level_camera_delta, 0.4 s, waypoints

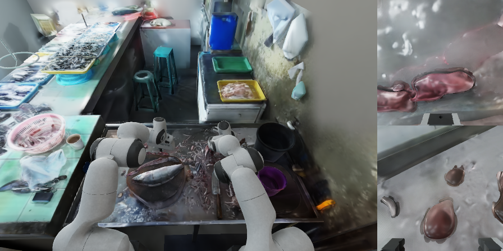R 306 1063 864, 25 89 38, 84 0 -55, 65. L -192 1057 728, -4 98 -17, 98 0 -22, 0. Camera 1129, 1 73 68, 100 -1 0

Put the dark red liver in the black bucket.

R505510511500500500503 L501500501500498500500
